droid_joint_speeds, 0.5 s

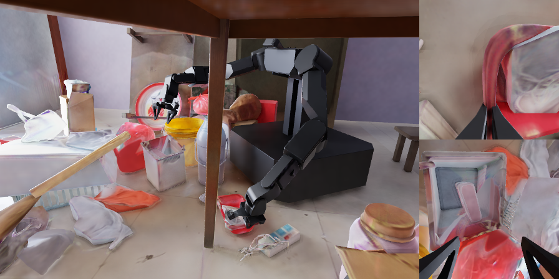R joints -70 27 64 -57 10 67 11, 619 -194 352, 37 22 -90, 86 29 43, 77. L joints 31 -37 -49 33 69 -21 -53, 396 404 48, 1 -26 -96, -5 -96 26, 4. Camera 834 1159 731, -32 -88 -34, -94 34 0

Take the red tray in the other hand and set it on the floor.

[0.00, 0.00, 0.00, 0.00, 0.00, 0.00, 0.00, 0.22, 0.00, 0.01, -0.01, -0.02, 0.00, -0.01, 0.01, 1.00]
